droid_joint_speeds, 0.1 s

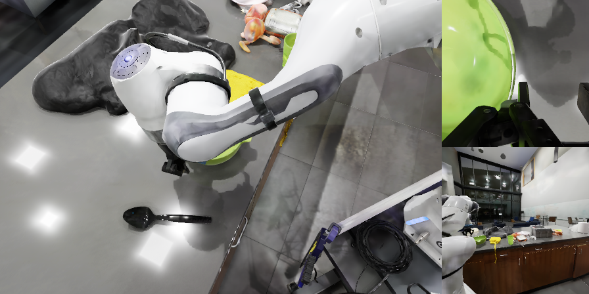R joints 39 35 23 -85 -16 110 18, 374 555 118, -4 -14 -99, -73 68 -7, 40. Camera 36 618 746, 47 -21 -86, -43 -90 -1

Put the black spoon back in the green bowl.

[-0.04, -0.28, 0.10, -0.54, 0.04, 0.55, -0.09, 0.53]
